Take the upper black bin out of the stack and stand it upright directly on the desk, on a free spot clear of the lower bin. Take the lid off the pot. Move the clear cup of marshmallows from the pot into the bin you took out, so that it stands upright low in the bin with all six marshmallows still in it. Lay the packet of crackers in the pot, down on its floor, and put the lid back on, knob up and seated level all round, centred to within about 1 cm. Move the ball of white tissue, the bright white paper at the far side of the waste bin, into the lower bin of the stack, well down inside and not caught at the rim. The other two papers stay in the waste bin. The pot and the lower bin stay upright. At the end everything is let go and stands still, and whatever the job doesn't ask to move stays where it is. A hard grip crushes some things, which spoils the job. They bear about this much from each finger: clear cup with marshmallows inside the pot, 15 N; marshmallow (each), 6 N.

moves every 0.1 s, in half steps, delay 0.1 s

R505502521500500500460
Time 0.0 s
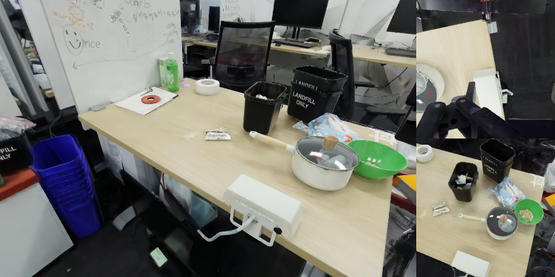C533 R559533302506600504424507436088e663452247

R513502542501502502460
R525504588504502502460
R534506630505502504464
R541508659505502504473
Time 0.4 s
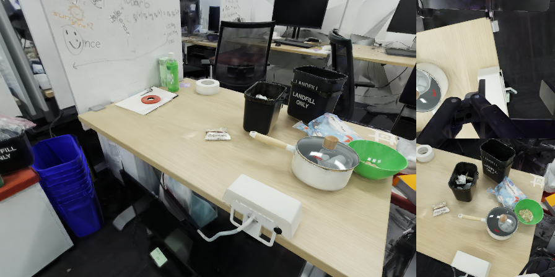C533 R562533310505600505423507437057e662451248

R545512673505502504482
R546512678505502504492
R545512676505502504500
R542508676507502503500
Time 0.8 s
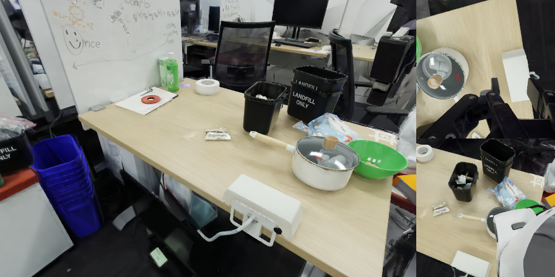C533 R570535335503600507420507440039e657449252

R539504678507502503500
R536502680507502503500
R536502685507502503500
R537504686507500503500
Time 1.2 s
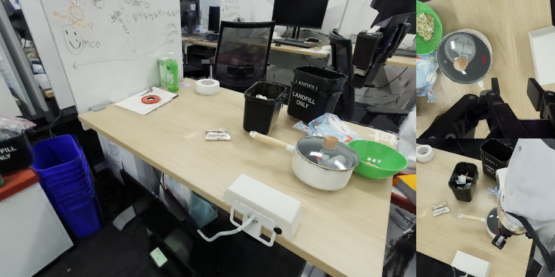C533 R577536360501599510419507442039e650445261

R539504688506500501500
R540504689506502501500
R538504691506502501500
R539504692506502501500
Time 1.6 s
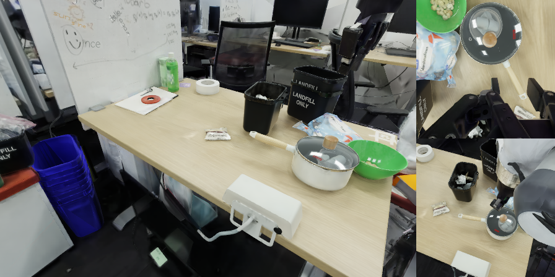C533 R584537384499599513417506444039e642443274

R540506694507502500500
R539506695506502501500
R538506693507502503500
R534506696505502504500
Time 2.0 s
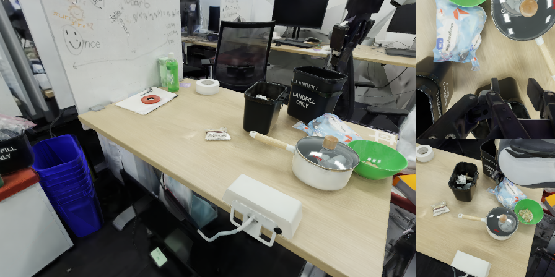C533 R591538410499599516416508447039e635444290

R534506696506502505500
R534506696506500505500
R535506697506500505500
R530518686506502505500
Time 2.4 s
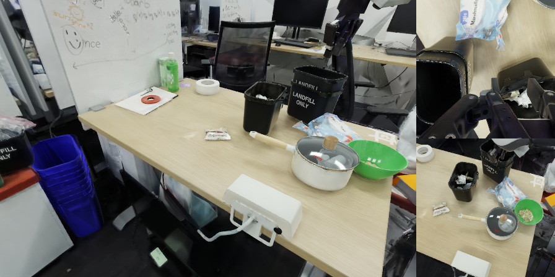C533 R598539435497598519414507449039e629450308

R527530674505502504500
R514550639
R506566610
R497562576
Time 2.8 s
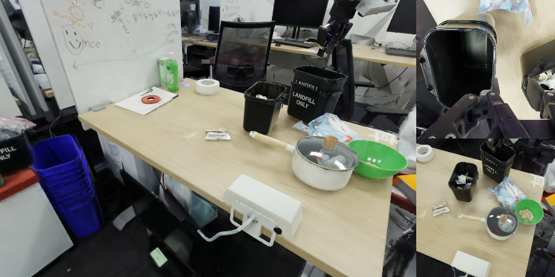C533 R603546455497598521413508451039e625459323

R493550553
R492524537
R492504527502496503500
R495492521503496505500
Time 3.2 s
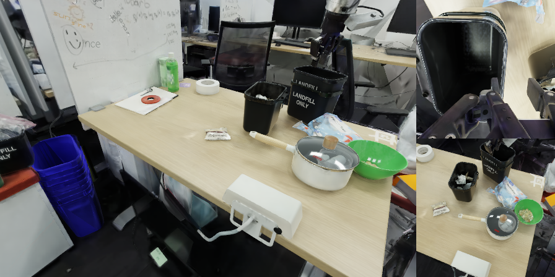C533 R602554459498598520413508451039e623464330

R495488518503496505500
R496490515
R498492514
R496494512
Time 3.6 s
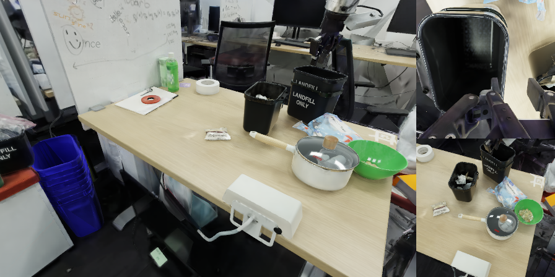C533 R602553460496598521414507450039e623465330

R497498510
R496502505
R497502502
hold
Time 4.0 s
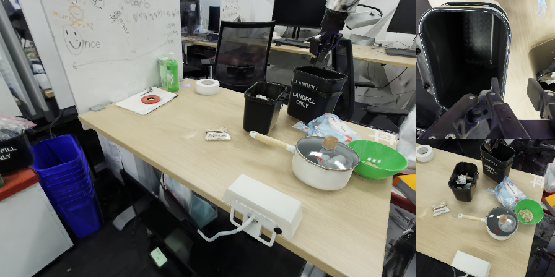C533 R602552461495598521414507449039e624465331

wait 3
R501518504
R502536510500502500500
R503560518
R502578523
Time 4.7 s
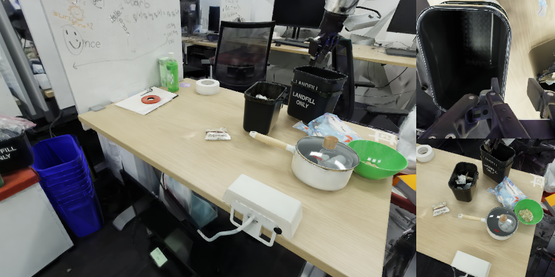C533 R602556462495598521414507450039e623467332

R500582524
R497578524
R495560521
R494542516
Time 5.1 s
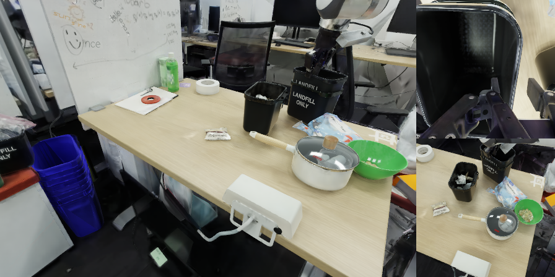C533 R602568465495598521414506450039e622472337

R496520512
R497506507
R498498504
R498496504
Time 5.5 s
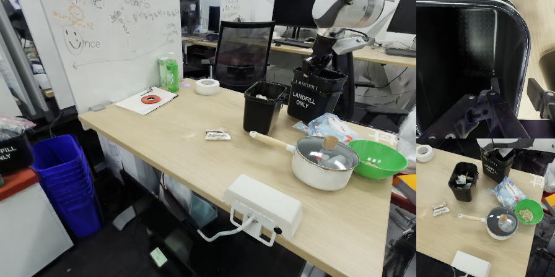C533 R602571466495598521414507450039e622474338

hold
hold
hold
hold
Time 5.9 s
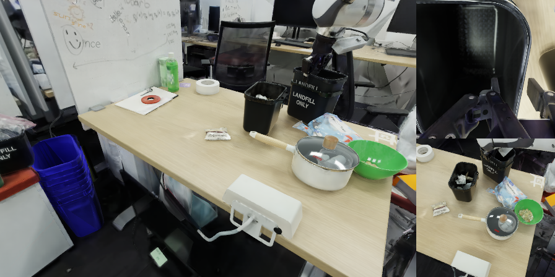C533 R602571466495598521414507450039e622474338

hold
R500502500500502500460
R500500500500502500460
R500500500500502500463
R500500500500502500473
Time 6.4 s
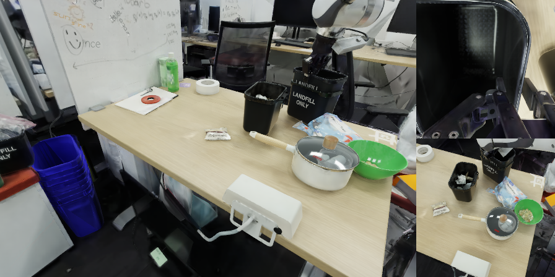C533 R602571466495598521414507450018e622474339

R500500500500502500482
R500500500500502500491
hold
hold
